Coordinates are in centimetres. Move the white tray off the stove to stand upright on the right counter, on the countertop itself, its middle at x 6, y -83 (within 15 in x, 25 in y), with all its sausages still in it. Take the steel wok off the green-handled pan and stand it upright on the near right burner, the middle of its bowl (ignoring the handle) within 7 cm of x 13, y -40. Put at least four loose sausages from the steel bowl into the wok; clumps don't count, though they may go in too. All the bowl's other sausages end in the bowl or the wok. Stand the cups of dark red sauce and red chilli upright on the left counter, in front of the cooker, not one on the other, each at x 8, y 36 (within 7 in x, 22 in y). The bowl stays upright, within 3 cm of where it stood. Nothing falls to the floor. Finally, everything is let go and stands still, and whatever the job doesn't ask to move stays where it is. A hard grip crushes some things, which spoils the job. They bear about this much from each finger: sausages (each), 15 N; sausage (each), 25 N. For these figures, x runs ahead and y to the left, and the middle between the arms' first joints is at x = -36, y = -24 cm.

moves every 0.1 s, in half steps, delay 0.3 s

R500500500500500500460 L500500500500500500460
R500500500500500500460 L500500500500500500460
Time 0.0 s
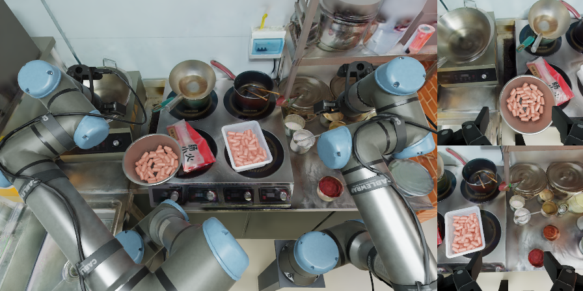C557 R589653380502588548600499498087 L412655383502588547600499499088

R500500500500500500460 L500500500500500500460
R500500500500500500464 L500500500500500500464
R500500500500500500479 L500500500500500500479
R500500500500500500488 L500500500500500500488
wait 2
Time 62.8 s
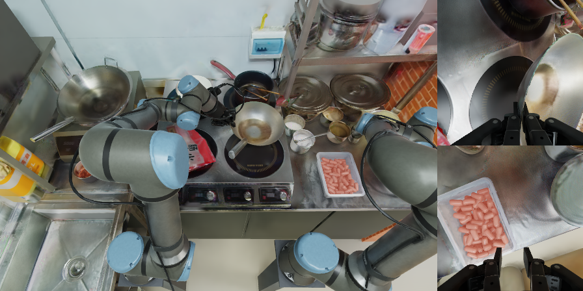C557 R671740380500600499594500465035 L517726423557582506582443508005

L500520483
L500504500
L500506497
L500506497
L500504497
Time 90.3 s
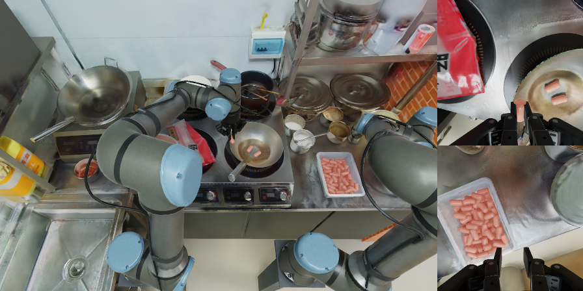C557 R671739380500600499594500465035 L513727408504599489595500532013

hold
L519514508
L564542529497504500500
L626580548493510498500
L664612552492514496500
L662622536493512498500
L619594518496508498500
L559548505
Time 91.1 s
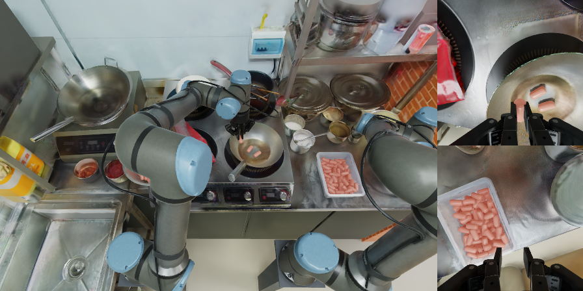C557 R671739380500600499594500465035 L527736414504599486596500529013

L516512501
hold
hold
hold
L500500500500500500513
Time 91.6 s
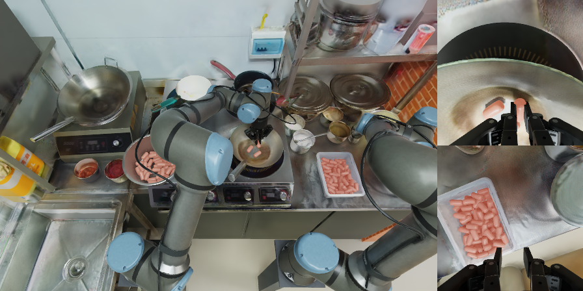C557 R671739380500600499594500465035 L546751418504598483597500524013

L500500500500500500513
L500500500500500500513
hold
hold
hold
L475476504
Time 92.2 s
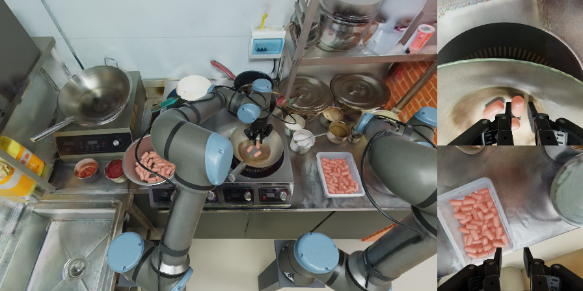C557 R671739380500600499594500465035 L546751418504598483597500524026

L409418509501498504500
L319346506502496506500
L256300486502496509500
L330362483
L338376462499496506500
L353396448499496506500
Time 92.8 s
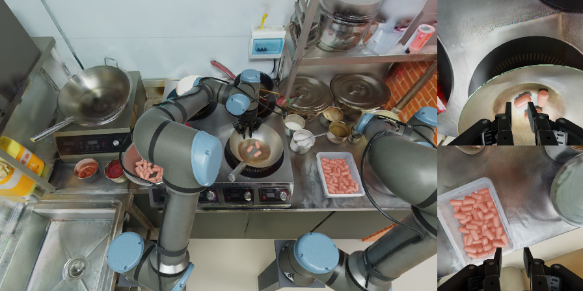C557 R671739380500600499594500465035 L526735418502599483597502525026

L347392440501496504500
L432450469
L481486492
hold
hold
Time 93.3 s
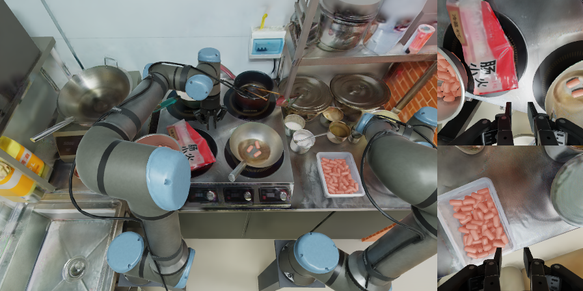C557 R671739380500600499594500465035 L491708409498599483596506527026

hold
L478506501
L424528502501498504500
L348558497503496508500
L283582478504494512500
L247596448504494512500
L245602412501492514500
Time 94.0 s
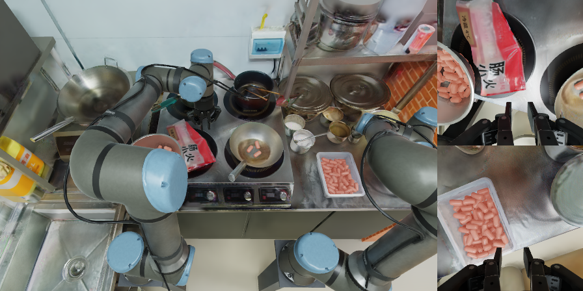C557 R671739380500600499594500465035 L482711409497599484596507528026

L265598384498492514500
L307588370495492514500
L358568382496494511500
L415544417498496507500
L464518462
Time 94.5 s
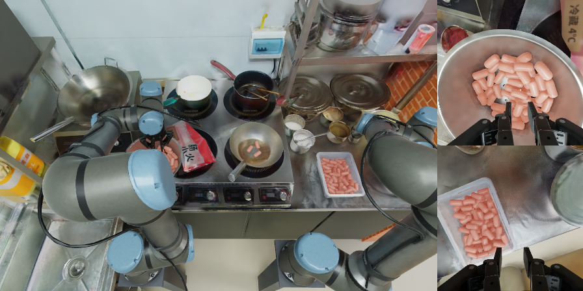C557 R671739380500600499594500465035 L429732392488598484593517533026

L491504492
hold
hold
hold
L496524498
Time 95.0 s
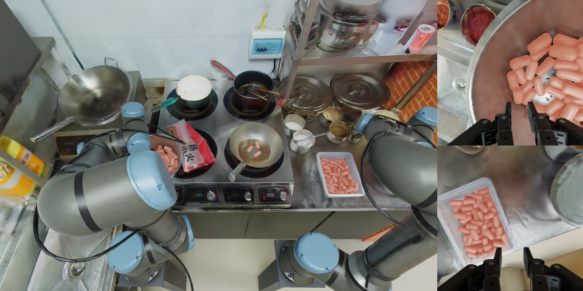C557 R671739380500600499594500465035 L414740379485597482591521535026

L490570490
L488590481
L492562483
L497520492
hold
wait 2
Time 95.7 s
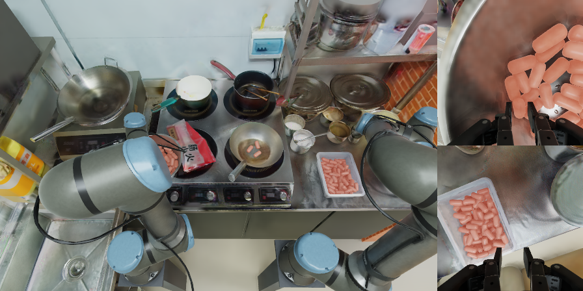C557 R671739380500600499594500465035 L412751377484597482591521535026

L502502499500498500487
L502500499500498500487
L502500499500498500487
hold
hold
hold
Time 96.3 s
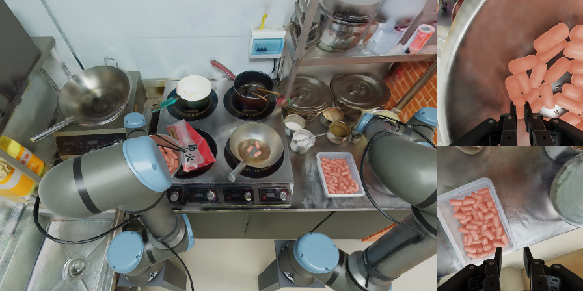C557 R671739380500600499594500465035 L412751377485597482591521536014

L507478512500502500500
L525428534500506497500
L545378549502510496500
L544380542502508496500
L526432521
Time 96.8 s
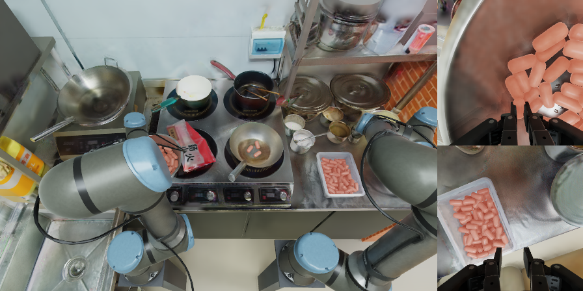C557 R671739380500600499594500465035 L413749378485597482591521535013

L506480505
hold
hold
hold
hold
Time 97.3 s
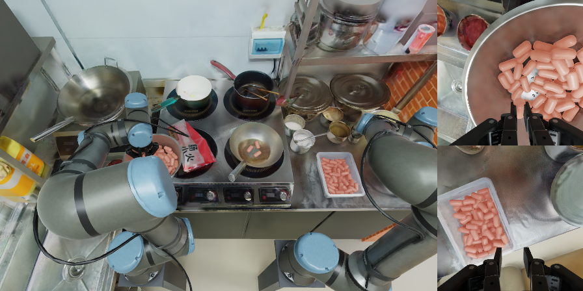C557 R671739380500600499594500465035 L419733384486598483593519531013

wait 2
L514494512500502500500
L551482544500510497500
L609464585502518493500
L672452611502528489500
L726444613500532487500
L765442596496534485500
L779446565495532486500
L767454532493530488500
L724466504494526492500
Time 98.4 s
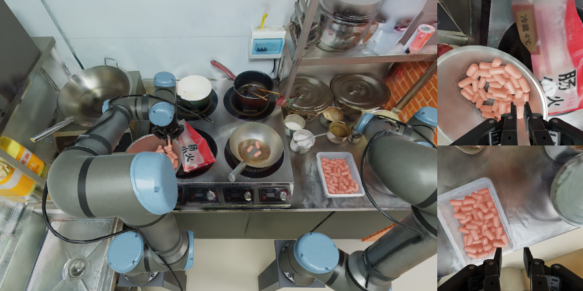C557 R671739380500600499594500465035 L452723403490599487598512515013

L648480494496516495500
L568494494499508498500
L516502498
L502504499
L500504500
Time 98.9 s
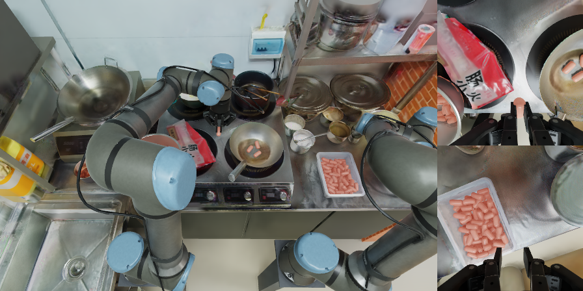C557 R671739380500600499594500465035 L500713409495599485600505495013

L500504500
L500504500
hold
hold
L543544500499504498500
L636642490496512495500
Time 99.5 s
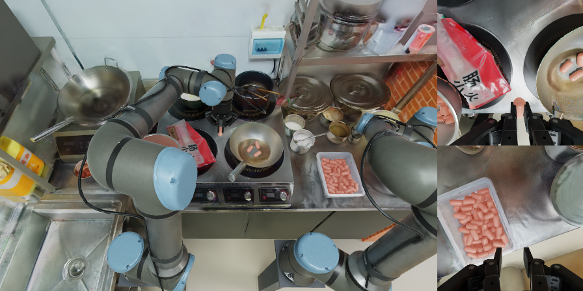C557 R671739380500600499594500465035 L501714409495599485600505495013

L717734462496520491500
L659678462495516494500
L606624458498512497500
L537544482
L530536487
hold
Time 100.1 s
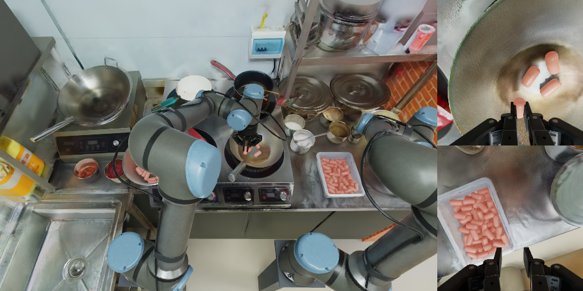C557 R671739380500600499594500465035 L530745404497598483599501485013

hold
hold
L498498501499500498513
L500498500499500498513
L500498500500500500513
hold
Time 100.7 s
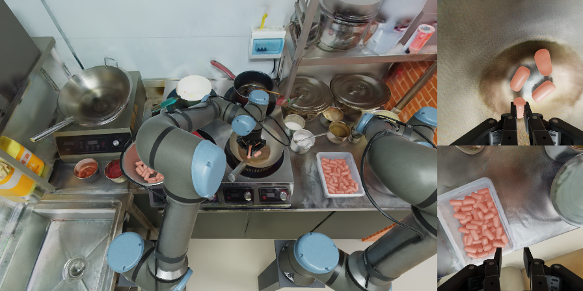C557 R671739380500600499594500465035 L534750402497598483599500483013

hold
hold
L508476504
L521418514
L534344522
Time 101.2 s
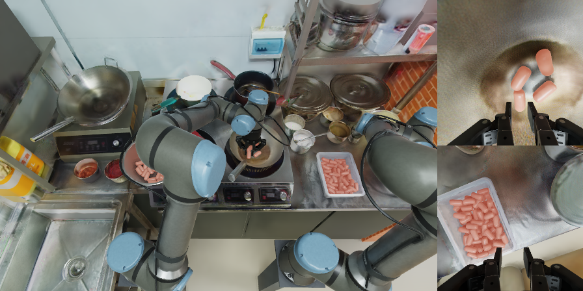C557 R671739380500600499594500465035 L534750402497598483599501483026

L539294518
L529296506
L516350495
L505424494
L502478496
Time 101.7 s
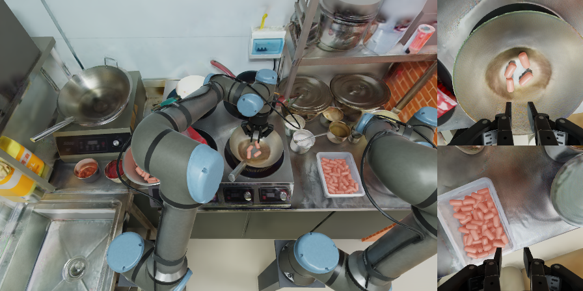C557 R671739380500600499594500465035 L540724405497598483599500483026

hold
hold
hold
hold
hold
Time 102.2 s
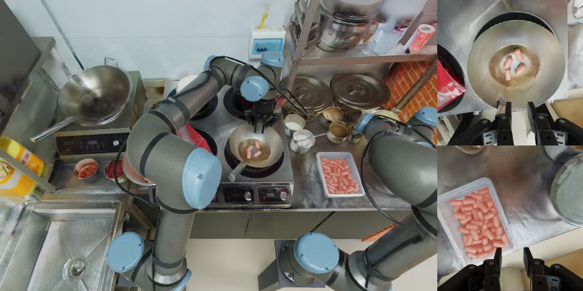C557 R671739380500600499594500465035 L541710404497598483599500483026

hold
hold
hold
hold
hold
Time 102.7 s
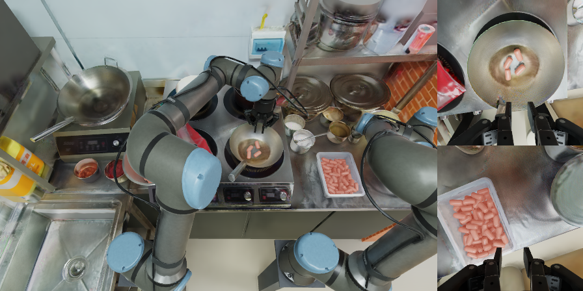C557 R671739380500600499594500465035 L541709404497598483599500483026

hold
hold
hold
hold
hold
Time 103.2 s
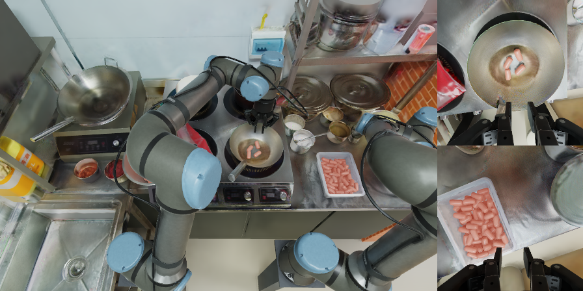C557 R671739380500600499594500465035 L541709404497598483599500483026

done
